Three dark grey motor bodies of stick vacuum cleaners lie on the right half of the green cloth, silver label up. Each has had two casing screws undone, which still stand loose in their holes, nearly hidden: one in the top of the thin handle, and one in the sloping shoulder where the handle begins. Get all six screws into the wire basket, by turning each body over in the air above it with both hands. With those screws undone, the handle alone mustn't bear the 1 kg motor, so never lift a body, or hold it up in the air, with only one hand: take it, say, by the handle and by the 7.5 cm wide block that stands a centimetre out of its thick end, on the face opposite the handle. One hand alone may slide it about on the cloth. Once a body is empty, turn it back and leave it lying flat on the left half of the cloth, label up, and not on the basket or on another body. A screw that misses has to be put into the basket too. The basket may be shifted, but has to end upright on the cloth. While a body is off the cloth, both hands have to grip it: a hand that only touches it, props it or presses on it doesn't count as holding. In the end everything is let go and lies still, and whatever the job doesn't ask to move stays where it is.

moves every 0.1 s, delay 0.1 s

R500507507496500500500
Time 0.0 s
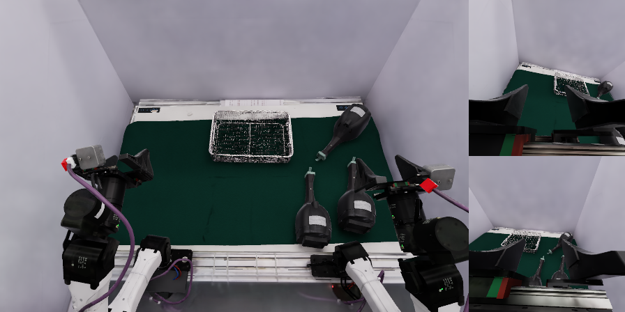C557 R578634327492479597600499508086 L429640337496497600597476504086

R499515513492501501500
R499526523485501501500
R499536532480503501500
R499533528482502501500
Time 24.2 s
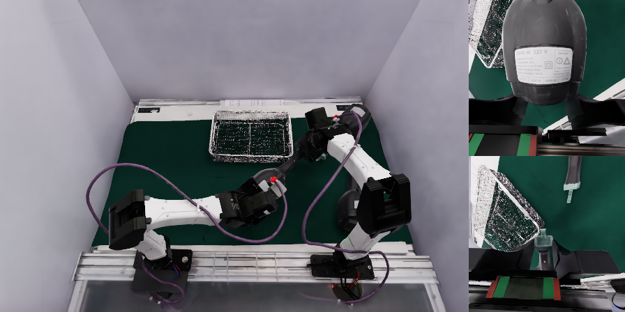C557 R557713385506587549562535430039 L505718340530570564562537431073

R494465532514511509490 L493451548520516501490
R493465534515510509490 L495450548521516500490
R493465536516510508490 L496449548521516500490
R491465539517510509490 L496448548522516500490
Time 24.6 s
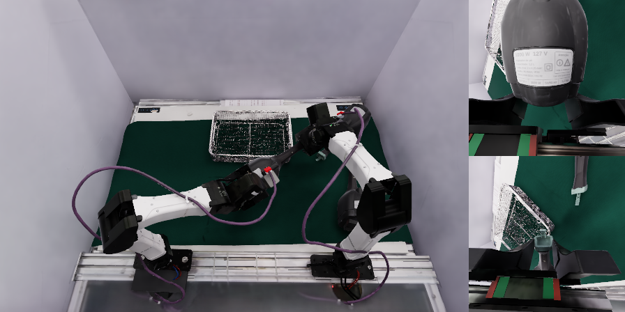C557 R556708391506583556552545427039 L499713352532567567551547428073

R489465541518509509490 L495448549523516500490
R489465543518509509490 L495448549523516500490
R487465545519509509490 L494448549523516500490
R485464547521509508490 L493447549524516500490
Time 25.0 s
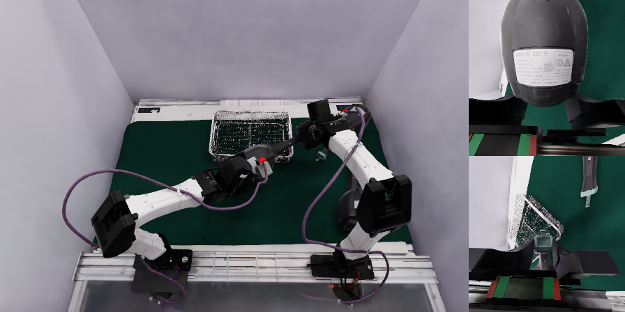C557 R556704397506579562542554427039 L494710365536563569541556428073

R485463547522510508490 L492447548525515500490
R483461548524510508490 L492446548526516500490
R483459550525510508490 L492444549527516501490
R484457552526510507490 L493443549528516501490
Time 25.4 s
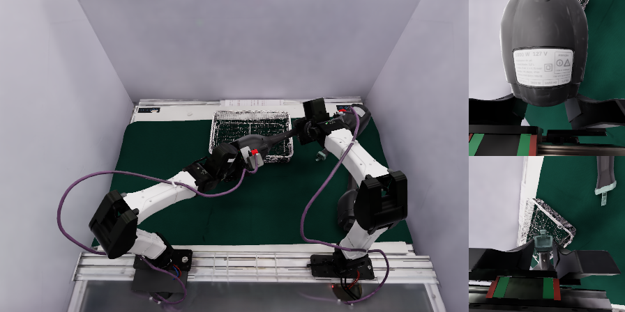C557 R552702403507573568532563429039 L488707377539559571531564430073

R484458554528511507490 L494444550529516501490
R486459555529512507490 L496447552530517500490
R489460554530513506490 L498449552531518500490
R489462554531513507490 L498450552533518501490
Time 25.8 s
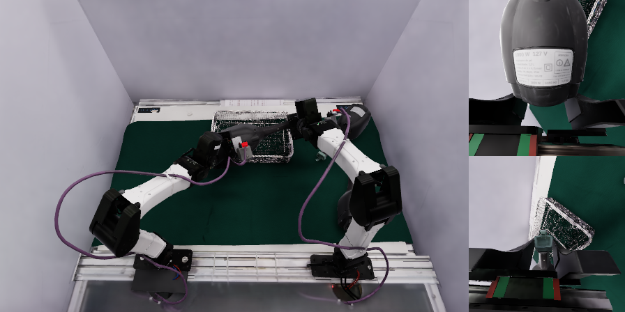C557 R546701410508566575524572435039 L480705390541553574522573435073

R489462554533514507490 L498449551534519502490
R491463551532514508490 L500448546534518502490
R490464550535514509490 L499448545536519504490
R490463549537515510490 L500447544538519505490
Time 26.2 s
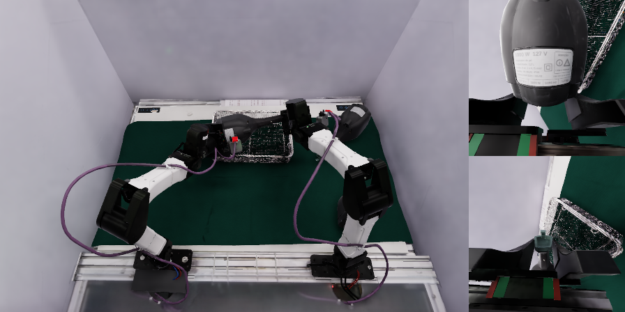C557 R540702419510553584516582446039 L472705405545543578514583446073

R494461542534513509490 L505446534535518504490
R496455541537514509490 L506441531538518504490
R497448539540514510490 L507435529541519505490
R495440537544513511490 L508427528546519506490
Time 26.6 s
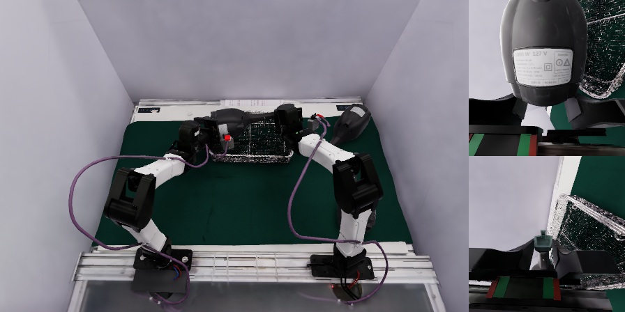C557 R536703425512542590511590457039 L468706414548535580508589456073

R501442531539512510490 L512430519540517505490
R502436527540511511490 L514426515542516506490
R505435520534510510490 L517427507537515505490
R503429519538509511490 L515422508541515506490
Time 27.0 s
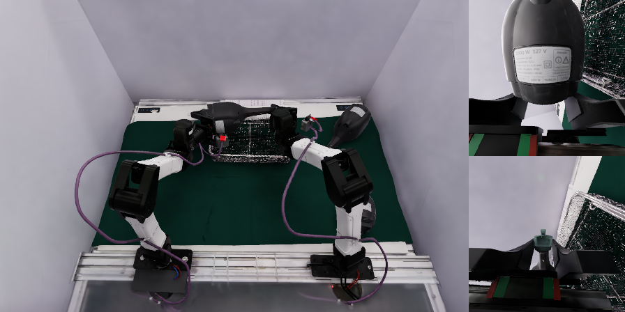C557 R533701431515524596506597475039 L465702420552522583502596473073

R505435514533508511490 L515427503536513505490
R504430514537508512490 L513422505540512507490
R505434511533507512490 L513427502536511506490
R503427510537506513490 L512420502540510507490
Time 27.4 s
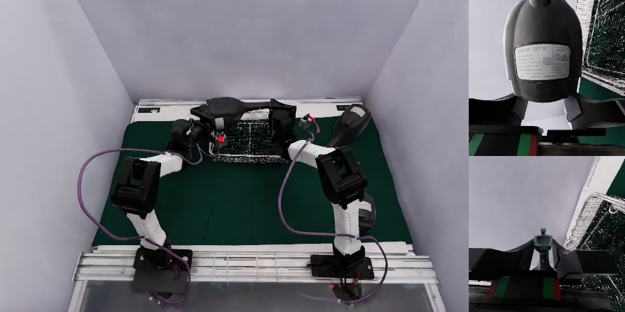C557 R533698434517511598504599488039 L466698423555514583498599485073

R505429507533506512490 L511424500536509506490
R505430505530505511490 L511425499534508505490
R505432503526504510490 L511429497530508504490
R504424505532504512490 L510420499536508505490
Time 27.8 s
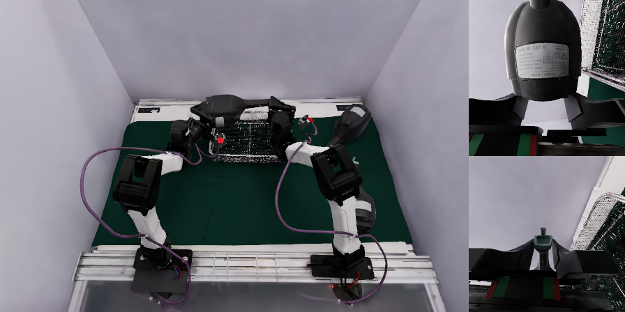C557 R533696435518504598502600496039 L466696424556509583496600492073

R503427504531503511490 L510423499535507505490
R502429504529503511490 L510426498533507505490
R503432501526503511490 L511429495530507504490
R503433500524502510490 L512429494528507504490
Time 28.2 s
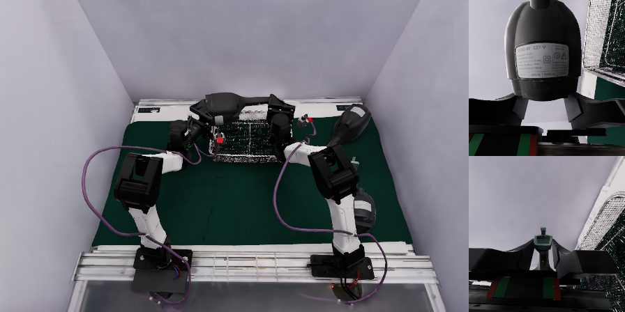C557 R532694436519498598501600502039 L465694425556505583495600498073

R503422501531502511490 L511419495536507505490
R503424501531502512490 L511421495535507505490
R502428500529501511490 L511425494533507505490
R503428497531500511490 L511425492535507505490
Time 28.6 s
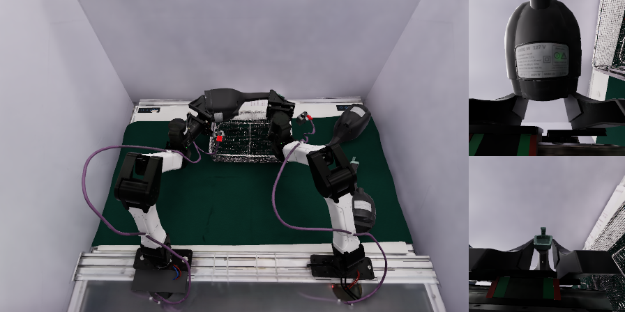C557 R532687438520488597499599513039 L465687426556496583493599509073

R502424497535500512490 L511422491539506506490
R502428497533499512490 L511426491537506506490
R502422494537498512490 L512421487541506507490
R504430490531497510490 L513429484535506506490
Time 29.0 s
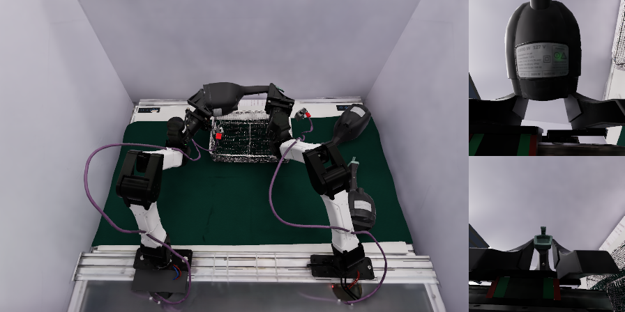C557 R531682440522476595497597525039 L464682428556488582491597521073

R504424489534497510490 L513425483538506506490
R504423486536495510490 L512424481539505506490
R503430487532495509490 L511430481536504506490
R501433484532494508490 L509431480536503505490
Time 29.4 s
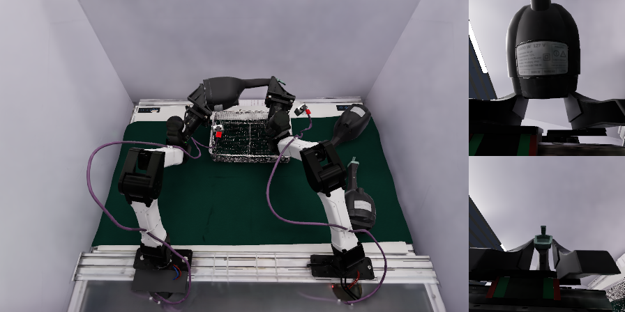C557 R532672442525461589495591541039 L466674428560476577488592538073

R499436481531493507490 L506433479535502504490
R498438480530492507490 L504433480534501503490
R496442479528491506490 L502435480532500503490
R495450478524491505490 L500441479528499502490
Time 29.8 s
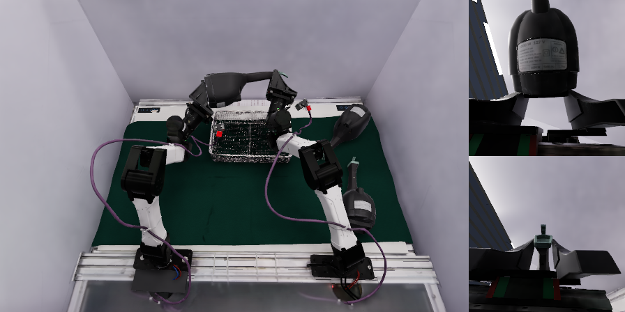C557 R534666443527452583493586551039 L468670428562470572487587548073

R494454479522491505490 L499445480526499501490
R493459480520491504490 L498449481524499500490
R493462481518491504490 L498451483522499500490
R493463482517491504490 L498452483521499500490
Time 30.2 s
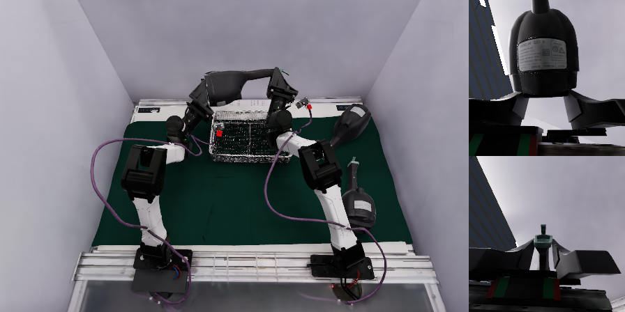C557 R534664442528450582493584554039 L468668427562468571486585551073

R493464482517490504490 L498452483521499500490
R493466483516491504490 L498455483520499500490
R494472485514491503490 L497461484518498500490
R495483489510493503490 L497471486513499499490
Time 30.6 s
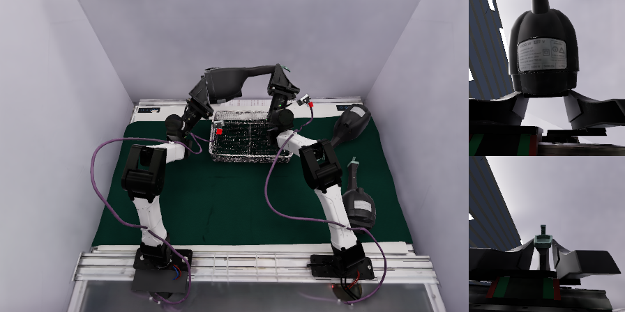C557 R534657440527442577490578562039 L469661426563461567485579560073

R494493493505494502490 L497481490508499499490
R495499497502496501490 L497487494504499498490
R495503500 L497490496502500498490
R495504501 L497492498
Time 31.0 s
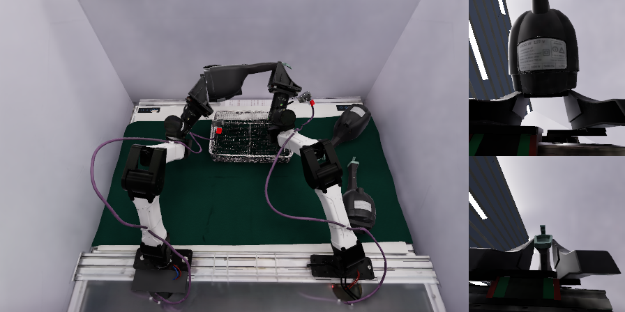C557 R534654438525438574486574566039 L469658424564458564483574565073

R495505501 L497493498
R496505502 L497494499500500497490
R496505502 L498494499499500497490
R496505502 L498494499
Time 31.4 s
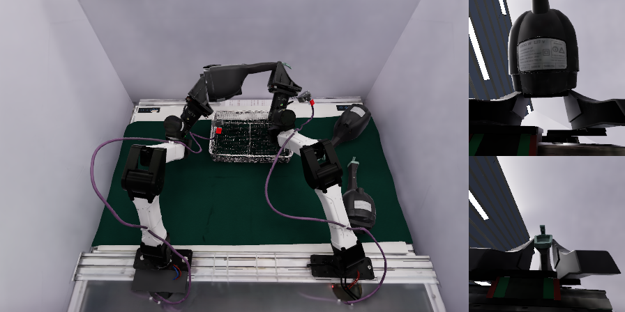C557 R534654438525438574484573566039 L469658424564457564483574565073

R496505502 L498495499
R496505502 L498495499
R497505502 L498495499
R497505502 L498495499
R497505502 L498495499
R497505502 L498495499
R497505502 L498496499
R498505502 L499497499
R499505502 L500498499
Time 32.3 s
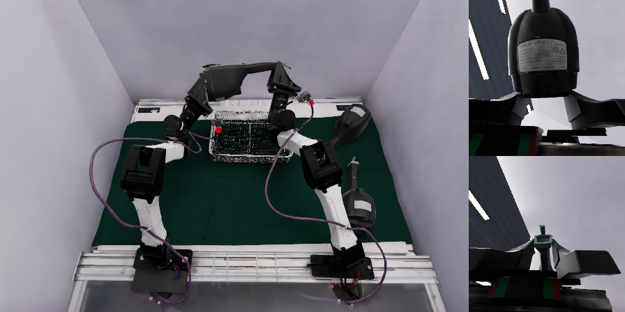C557 R534653438524438574484573566039 L468657424563457565483574565073

R499505502
R499505502
R499505502 L501499499
R499505502 L501499499
R499505502 L501499499
R500504502 L500499498
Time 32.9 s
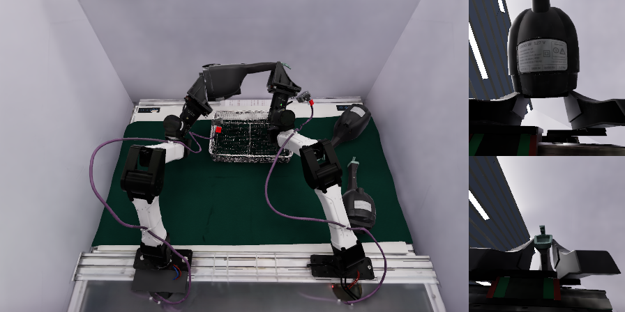C557 R534654438524438574484573566039 L468657424562457565484575564073

R499504502 L500498498
R500504502 L500498498
R500504502 L500498498
R500504502 L500498498
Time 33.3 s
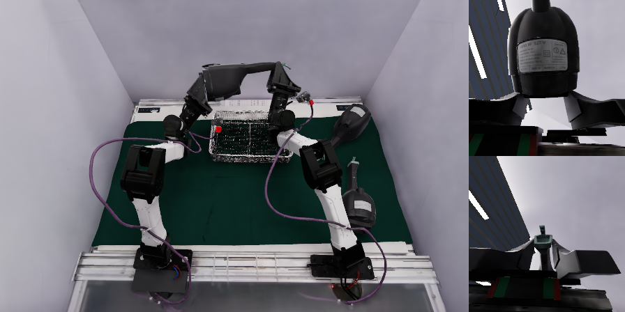C557 R533654438524438575484573566039 L468658424562457566484575564073

R500504502 L500498498
R500503502 L500497498
R500502502 L500497497
R500502502 L500497497
R500503502497501499490 L500498498501500500490
R500504502495501499490 L500499498499500500490
R501507503491500498490 L500501498495499499490
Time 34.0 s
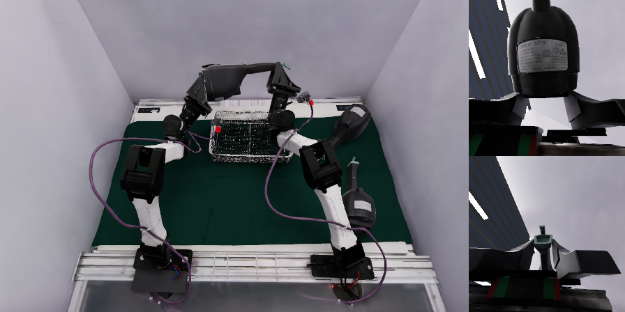C557 R533655438524438575484574566039 L467658425562458566485576563073

R501506503487500498490 L500502497491499498490
R501506503483500498490 L501502495487499498490
R502504502481501498490 L502500493485499497490
R505507499478502497490 L505503490482499497490
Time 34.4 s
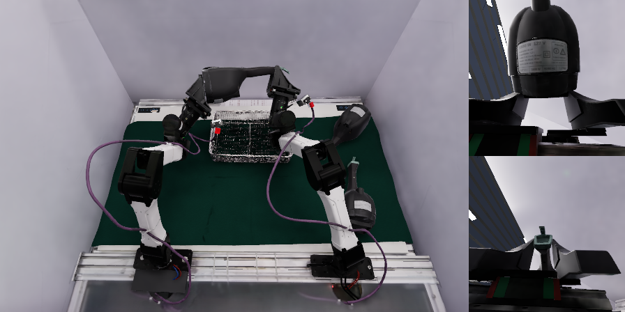C557 R532658437520448583486582555039 L466661424561466572486585551073

R507512497475503497490 L507508489480499497490
R509520495472503497490 L508515488477499496490
R510525494470504497490 L509519487475500496490
R510530491470504496490 L509524485474500497490
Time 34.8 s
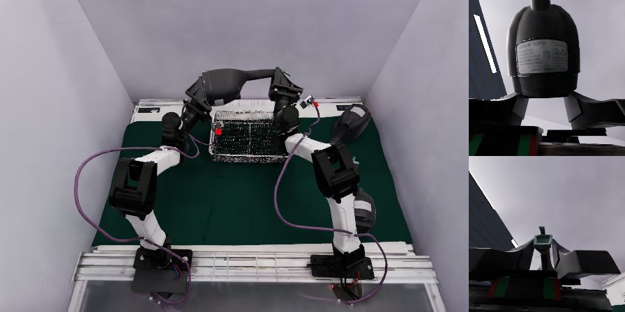C557 R533660434517466593490593536039 L467663421558480579490594531073

R511533488470504496490 L510525483474501497490
R513534483470505496490 L511527480475501497490
R514535480470505495490 L512529478475502496490
R515536475470506495490 L513530475475502496490
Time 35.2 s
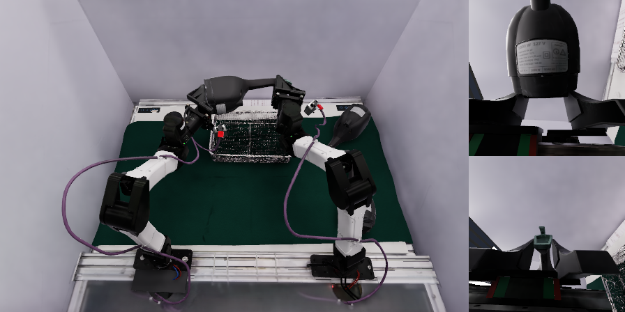C557 R535668429515491598495599510039 L469670414557499582495600505073

R516537472470506495490 L514530473475503496490
R518537468470507495490 L515530471475503497490
R519537465471507495490 L515530469475504497490
R520538461471507494490 L516531467476504496490
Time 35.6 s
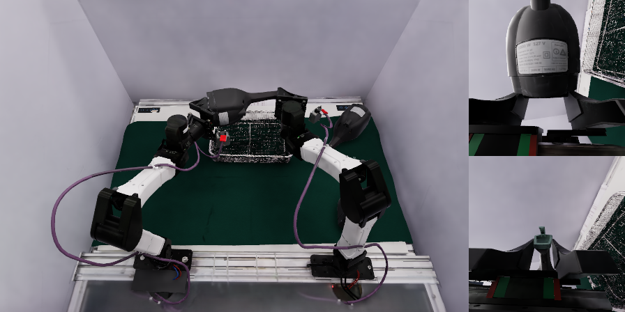C557 R537677421515517597500598482039 L471678405556518581500598478073

R521539458471507494490 L516532466476504496490
R519530469479507495490 L514525477483504497490
R519529468479507495490 L515524477484505498490
R520530466479507495490 L515524476484505497490
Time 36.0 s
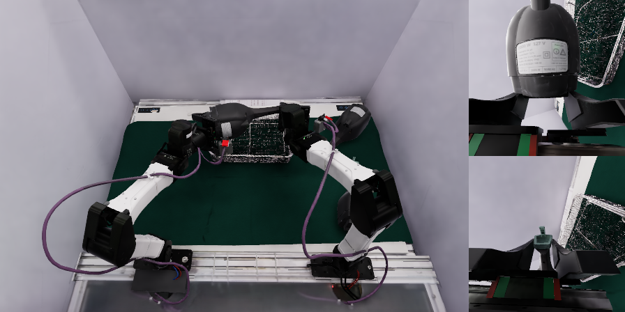C557 R539686411517538591504592461039 L473685395557534575504590456073

R519523470482507495490 L514519481487505498490
R519522466481507495490 L515519478486505497490
R520522464480507495490 L516520476485505497490
R519518469483507495490 L515516481488505497490
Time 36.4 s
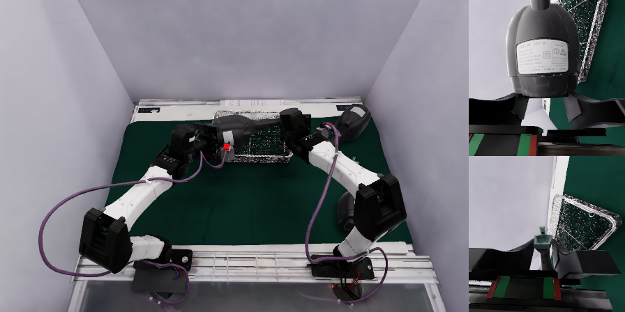C557 R541694403518554582506583444039 L475692386557546568506580440073

R520519466482507495490 L515518479487505497490
R520519464481506495490 L515519478486506496490
R519514469484506495490 L516515483489506496490
R520517466482506494490 L516519481487506496490
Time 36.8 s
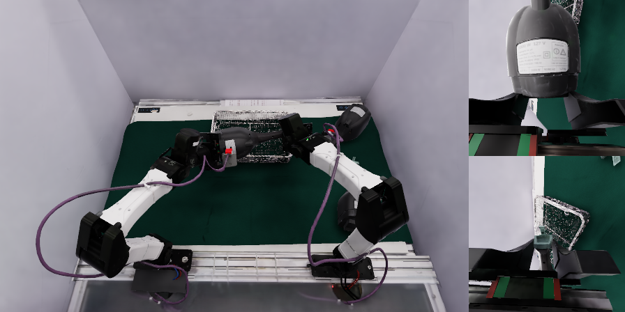C557 R543702394520567571508571430039 L477698377558556559508568427073

R520520464480506494490 L516522479485506496490
R519516469482506494490 L515519484487506496490
R519520467480506494490 L515523482485505496490
R519523466478505494490 L515526480483505495490
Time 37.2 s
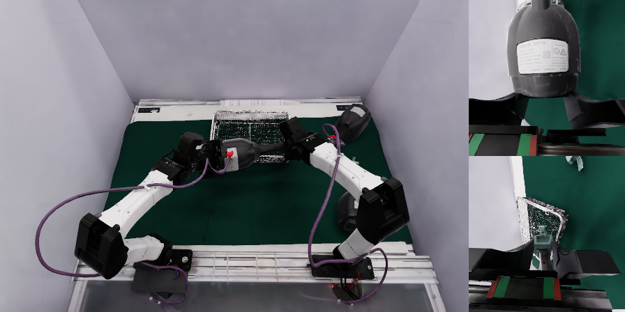C557 R545708386522577560509559420039 L479703370560563550510556417073

R518519472482505494490 L514523485486505496490
R517528471478505494490 L513530484483505496490
R516535471476504494490 L512535483480504497490
R515531476478504494490 L511533487483504497490
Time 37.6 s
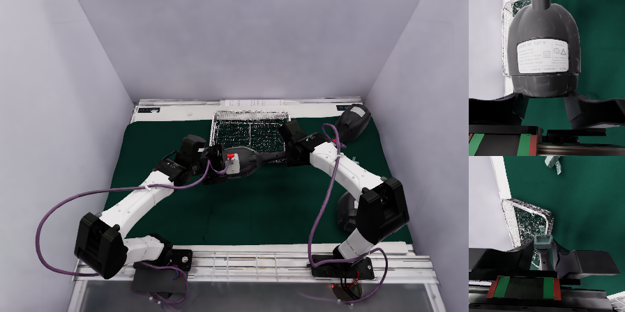C557 R545715379523585547511546412039 L479709364561569540512542410073

R516537475476504494490 L513539487480504497490
R519540474474504494490 L515543487478504497490
R519534477477504494490 L515539491481505497490
R518537476476503494490 L514542490479504497490
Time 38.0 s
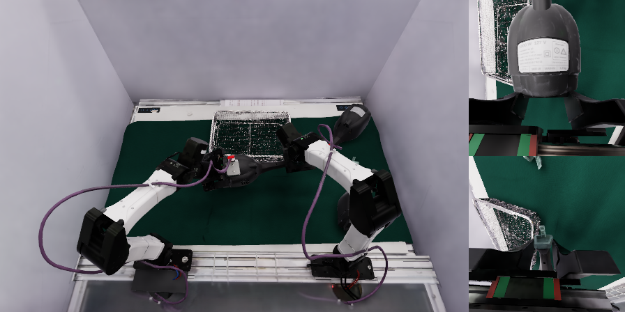C557 R546725375524591533512531406039 L480717360560574530514527405073

R517538475475503495490 L512543488478504496490
R516538475474502495490 L511544488478504496490
R515538475474501495490 L510545488477504496490
R514532476477501496490 L509541489480504496490
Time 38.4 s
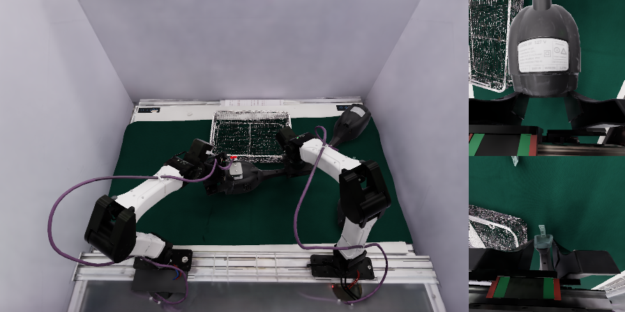C557 R547735372524595520513517402039 L481724358560578520516513402073

R514525478479501496490 L509536490482504496490
R514518479482502495490 L508531491485504495490
R514515480483502495490 L507529492486504495490
R512510480485503495490 L504525495488506495490
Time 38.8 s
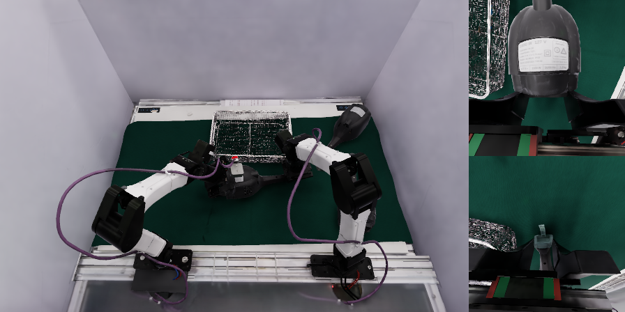C557 R547742371524596511514508401039 L482729356559579514517505402073

R511506480486504495490 L502522498490507495490
R510502481488505495490 L500520500491508495490
R509502481488505496490 L499518501491508496490
R508502480488505496490 L497518501491508497490
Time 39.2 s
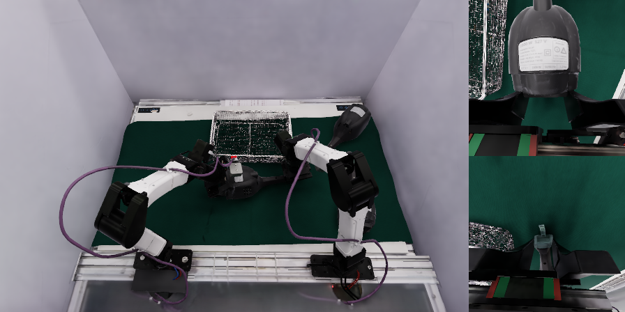C557 R547744371524597509512506401039 L481731358561578512515503401073

R507502480488505495490 L496516501491508497490
R507502480488505495490 L497515500491508498490
R508502480488504495490 L498514498491507498490
R510502478488503495490 L499514495491506499490
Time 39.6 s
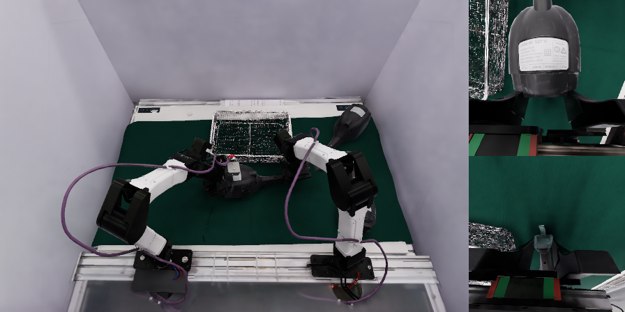C557 R546744372524597509510507401039 L480732360562578511514503401073

R510502478488503495490 L500514494490506499490
R510502478488503495490 L500514494490506499490
R510502478488503495490 L500514494490506499490
R510502478488502495490 L500513492491505499490
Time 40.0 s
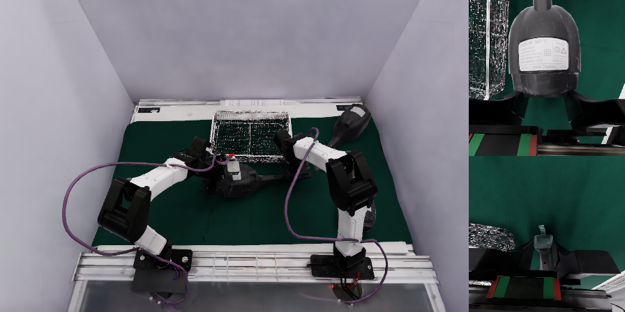C557 R546744371524597507508506400039 L480732361563577509512502401073

R510502478489501495490 L501512489491504499490
R510502479489500496490 L501510488492503499490
R509502479490499496490 L501508487493503499490
R508502481491499497490 L501507487494502500490
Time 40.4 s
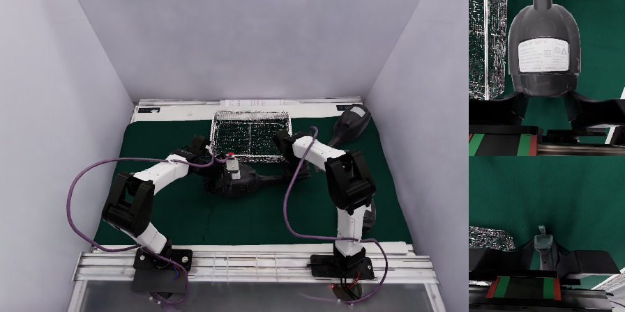C557 R547743370526597504506503400039 L480733361564577506510499401073

R508502483492498497490 L501507487495502500490
R507502485493498497490 L500507489495501501490
R506502487494498497490 L499507491497501501490
R505502490495498498490 L499507492498501502490
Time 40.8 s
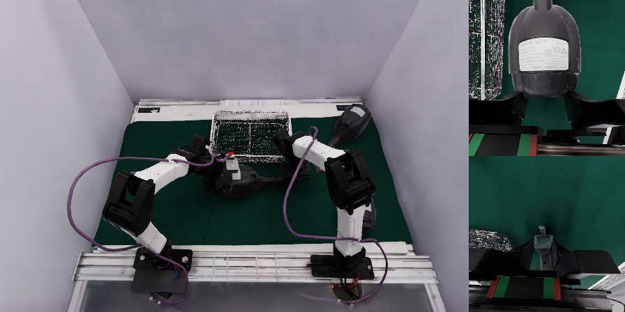C557 R547743368526596501506500400039 L481733360565576504510497401073

R505502492496498498490 L498507493
R504502493497498498490 L497507495
R504501494497498498490 L496507496
R504501494497498498490 L496507497
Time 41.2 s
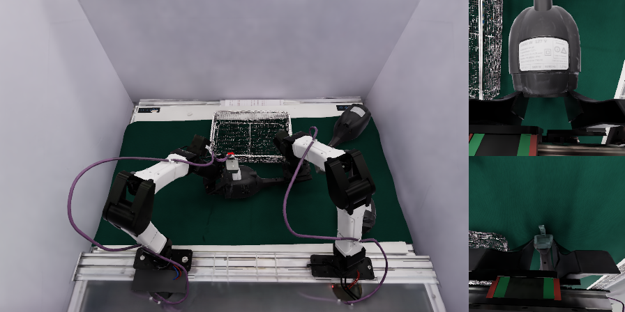C557 R548744367527596500506498400039 L481733360565576503510496401073

R504501495498498498490 L496506497
R503501495498498499490 L496506497
R503501495498498499490 L496506497
R503501495498498499490 L496506497
R503501495498498499490 L496506497
R503501495 L496506497
R503501495 L496506497
R503501495 L496506497
R503501496 L496506497
R503501496 L496506497
R503501496 L496506497
R503501496 L496506498
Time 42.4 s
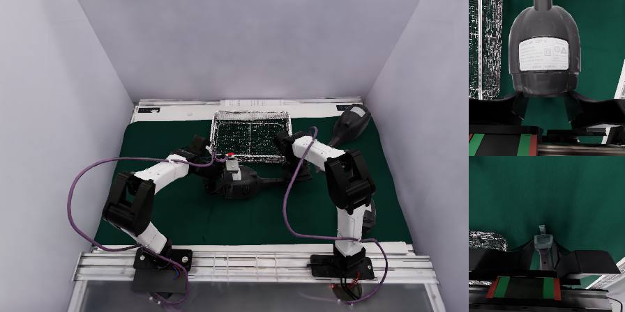C557 R548744367527596500507498400039 L481733360565576503510496401073

R503501496 L495506497
R503501496 L495506498
R503501496 L495506498
R502501496 L495506498
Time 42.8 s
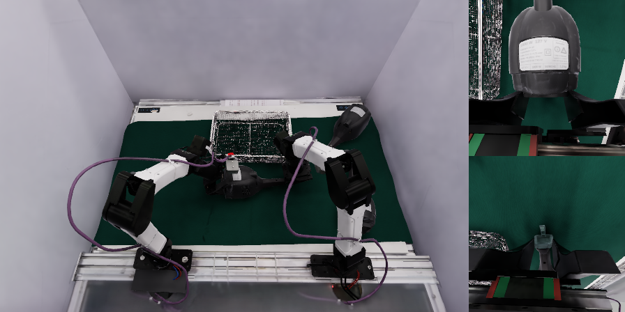C557 R548744367527596500508498400039 L481733359565576503509496401073

R502501497 L495506497
R503501497 L495506498
R502501497 L495506498
R502501497 L495506498
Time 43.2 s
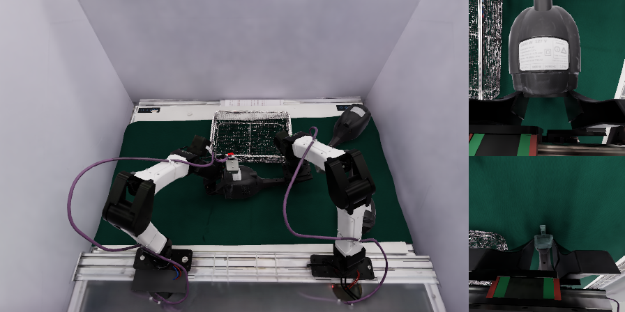C557 R548744367527596500509497400039 L481733359565576503509496401073

R502501497 L495506498
R502501497 L495506498
R503501497499502499523 L495506498
R503501497499502499523 L495506498
R502501497499502499522 L495506498
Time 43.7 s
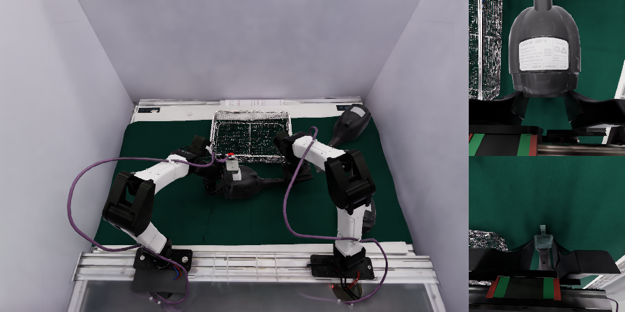C557 R548743364527596496513492401060 L481733360566575503509497400073

R500502508504506499500 L495506497498499503490
R500502509505507499500 L495506498498499503490
R500502509505508499500 L495506497498499503490
R500502510505508499500 L495506497498499503490
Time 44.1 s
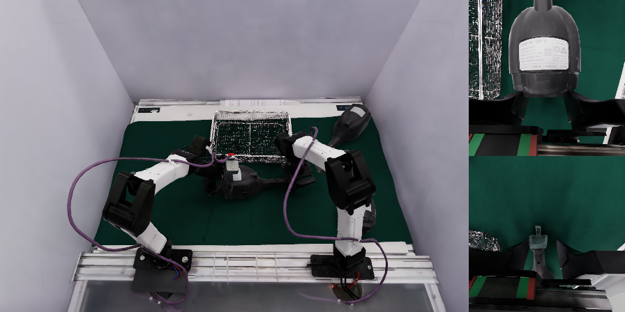C557 R549743364527596496515492401062 L481733360566575503508497400073

R499492510505508499524 L495506497498499503490
R499481510506508499524 L495505498498499503490
R500467513507508499517 L495505497498499502490
R499455521510508500500 L495505497498499502490
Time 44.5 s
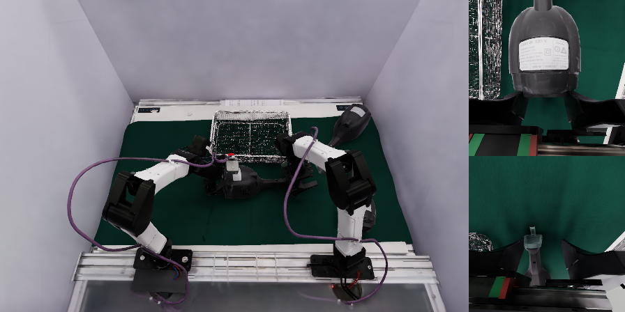C557 R550741359529595489516484403086 L482733359566575503506498400073

R498452526512508501500 L495505497497497502490
R506450537515503502500 L494502499497497502490
R516451546517499503500 L492499501499497502490
R521453551518498504500 L491497502500497502490
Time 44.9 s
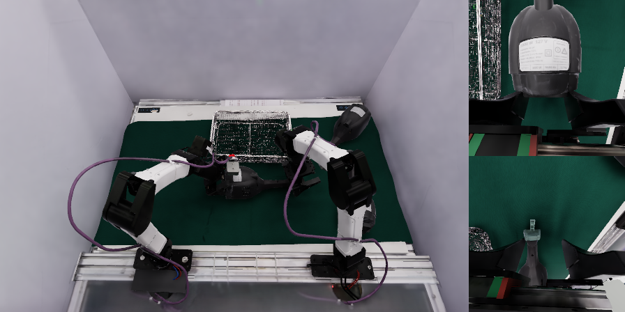C557 R552733358529594484523477406086 L482733359566575503506498400073

R528460561521495504500 L484497504500499503490
R531468568523493503500 L476497507500500503490
R521476566525496503500 L477497506
R516479569527497502500 L475497507
